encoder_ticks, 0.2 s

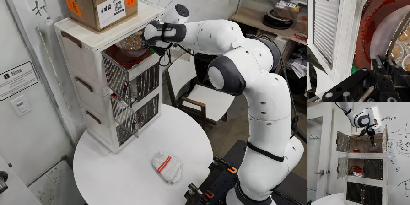R joints -8 24 -10 -94 30 153 39, 778 -220 660, 61 -1 -80, 78 22 59, 9. Camera 5 539 1357, 48 -50 -72, -72 -69 0
1953,2321,1938,975,2388,3785,2493,9

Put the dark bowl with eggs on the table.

1963,2296,1925,961,2363,3759,2509,0
